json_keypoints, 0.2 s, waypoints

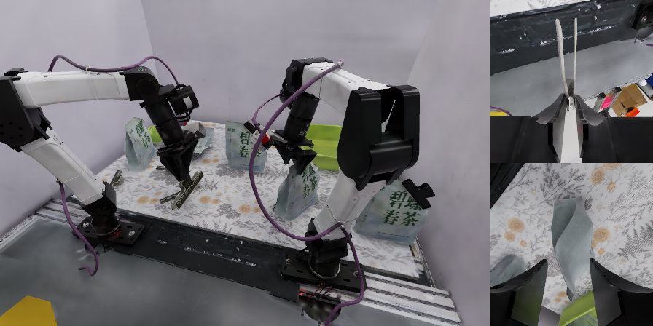R 182 -202 194, -17 21 -96, 73 68 2, 48. L 72 68 197, -11 -38 -92, -4 -92 39, 12. Camera -365 -186 576, 80 17 -57, 20 -98 -1
{"right": {"points": [202.4, -227.7, 309.2, 157.0, -225.3, 193.0, 206.5, -178.8, 194.5]}, "left": {"points": [84.9, 113.5, 307.6, 71.0, 53.1, 203.6, 72.3, 82.7, 191.2]}}

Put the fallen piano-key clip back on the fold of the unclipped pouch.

{"right": {"points": [200.1, -224.8, 298.0, 150.2, -226.0, 183.7, 199.7, -179.6, 181.8]}, "left": {"points": [85.0, 113.4, 307.5, 71.2, 58.8, 201.1, 72.0, 77.2, 193.4]}}
